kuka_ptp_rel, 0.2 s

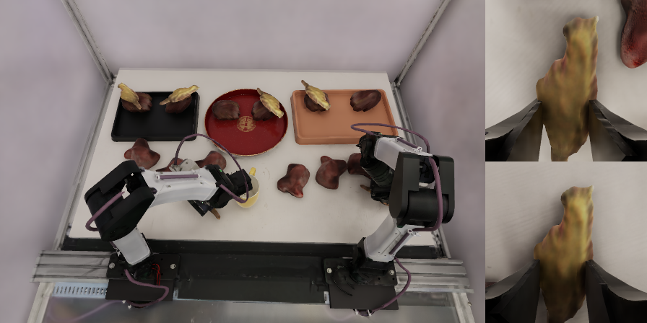R joints -5 97 53 -56 44 105, 227 -422 37, -21 -67 -71, -96 29 0, 41. L joints -56 96 52 -54 -40 -108, 203 152 36, 43 47 -77, 77 -63 5, 41. Camera -179 12 939, 50 2 -87, 3 -100 -1

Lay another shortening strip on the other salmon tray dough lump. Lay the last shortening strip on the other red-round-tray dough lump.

R: PTP_REL {A1 0.36, A2 -2.50, A3 6.38, A4 -3.36, A5 0.48, A6 -6.97}
R: GRIP(37.2)
L: PTP_REL {A1 3.22, A2 -3.62, A3 2.55, A4 3.29, A5 -0.66, A6 14.06}
L: GRIP(40.9)
